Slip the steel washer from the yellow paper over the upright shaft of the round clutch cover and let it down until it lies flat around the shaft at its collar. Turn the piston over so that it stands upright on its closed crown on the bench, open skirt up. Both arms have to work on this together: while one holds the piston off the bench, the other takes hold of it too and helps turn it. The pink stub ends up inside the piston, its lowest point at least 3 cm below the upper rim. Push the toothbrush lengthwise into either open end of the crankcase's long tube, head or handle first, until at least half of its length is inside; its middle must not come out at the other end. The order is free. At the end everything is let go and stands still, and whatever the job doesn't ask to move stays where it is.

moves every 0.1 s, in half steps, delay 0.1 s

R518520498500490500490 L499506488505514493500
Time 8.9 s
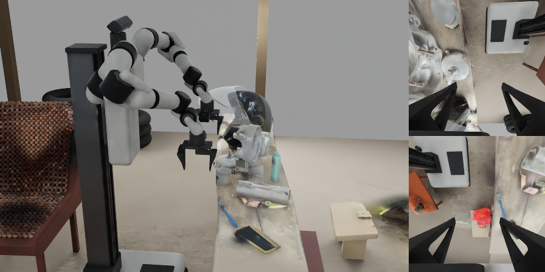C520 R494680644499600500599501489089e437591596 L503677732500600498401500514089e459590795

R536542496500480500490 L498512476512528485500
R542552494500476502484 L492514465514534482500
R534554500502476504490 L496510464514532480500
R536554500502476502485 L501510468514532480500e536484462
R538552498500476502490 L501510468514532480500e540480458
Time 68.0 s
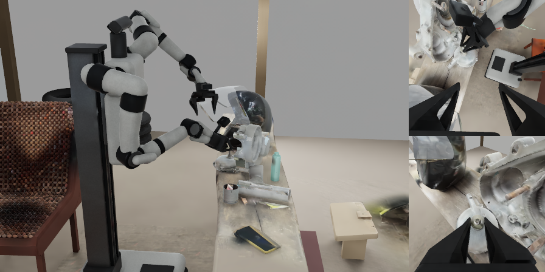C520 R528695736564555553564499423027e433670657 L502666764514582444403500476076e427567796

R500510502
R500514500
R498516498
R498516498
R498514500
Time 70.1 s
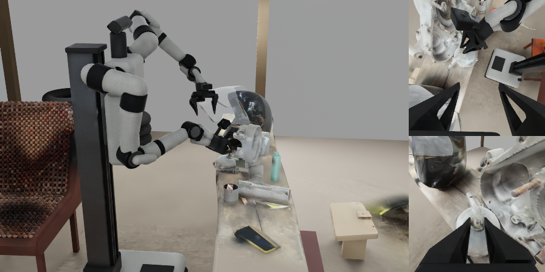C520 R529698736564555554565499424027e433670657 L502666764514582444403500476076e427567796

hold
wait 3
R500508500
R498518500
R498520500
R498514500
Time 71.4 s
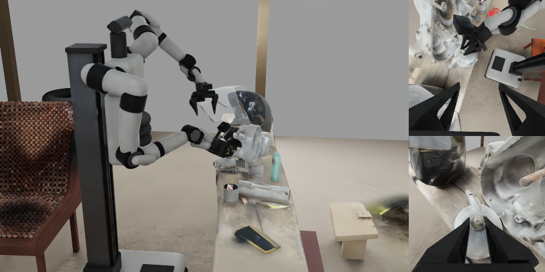C520 R529701737564554554565499424034e433671657 L502666764514582444403500476076e427567796

hold
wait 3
R493484495
R487470489
R478458486
R472458485
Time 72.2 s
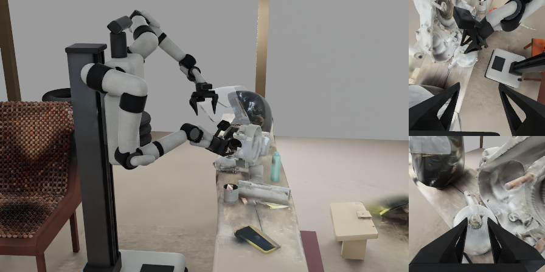C520 R528697734565554553564499423039e431671656 L502666764514582444403500476076e427567796

R464456482
R459452476
R472472487
R488496497
R494508501
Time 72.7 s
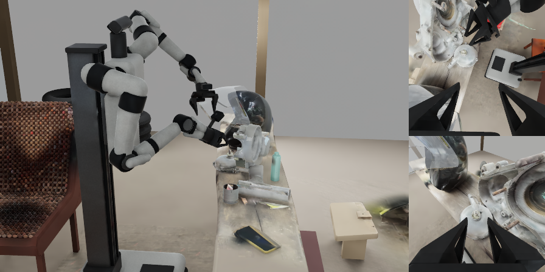C520 R522687730565553554565499424039e428671651 L502666764514582444403500476076e427567796

R494506501
R496504502
R496504502
R496502502
hold
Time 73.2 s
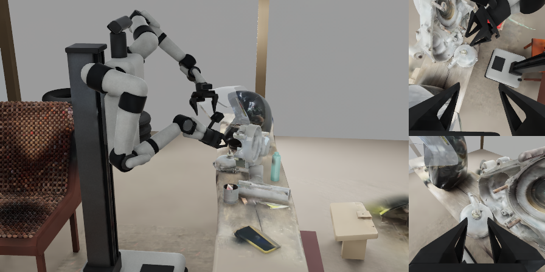C520 R522688730565554554565499424039e428671651 L502666764514582444403500476076e427567796

hold
hold
hold
hold
hold
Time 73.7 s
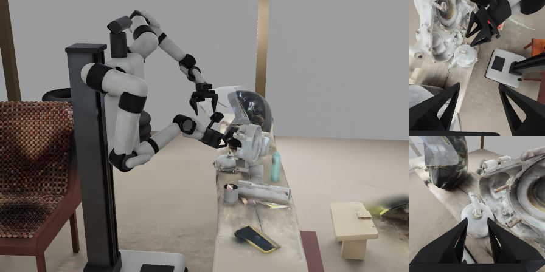C520 R521688730565554554565499424039e428671651 L502666764514582444403500476076e427567796

hold
hold
hold
hold
hold
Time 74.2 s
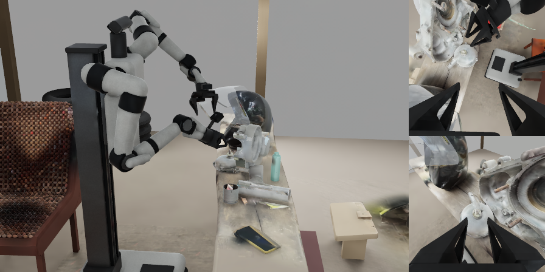C520 R521688730565554554565499424039e428671651 L502666764514582444403500476076e427567796

hold
hold
hold
hold
hold
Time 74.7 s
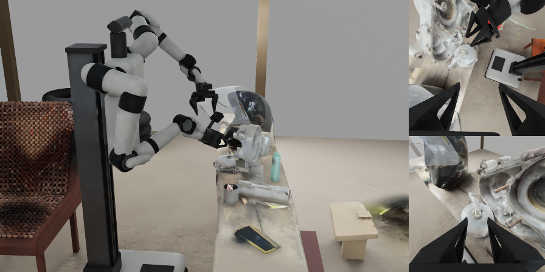C520 R521688730565554554565499424039e428671651 L502666764514582444403500476076e427567796

done
